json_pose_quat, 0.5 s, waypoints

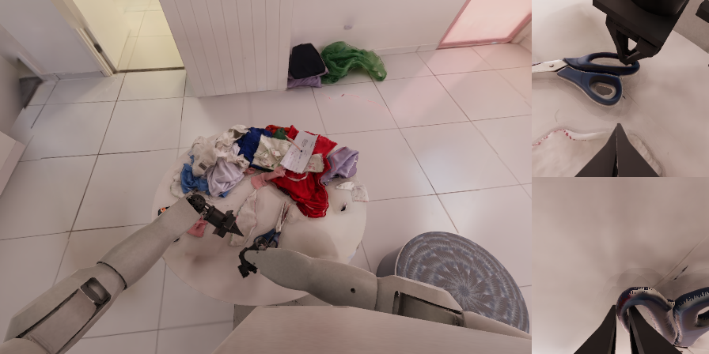R 284 61 31, 14 -22 -97, 84 54 0, 11. L 356 172 62, -41 -74 -53, -88 48 2, 0. Base. Head 0 62. Camera 162 60 894, 47 2 -88, 0 -100 -2
{"right": {"position": [0.284, 0.061, 0.031], "rotation": [0.114, 0.477, 0.869, -0.064], "gripper": 0.011}, "left": {"position": [0.356, 0.172, 0.062], "rotation": [0.419, 0.451, -0.750, 0.241], "gripper": 0.000}, "base": [0.000, 0.000, 0.000], "head": [0.000, 1.081]}

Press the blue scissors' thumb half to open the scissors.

{"right": {"position": [0.289, 0.062, 0.023], "gripper": 0.000}, "left": {"position": [0.358, 0.146, 0.058], "rotation": [0.429, 0.413, -0.770, 0.229]}}
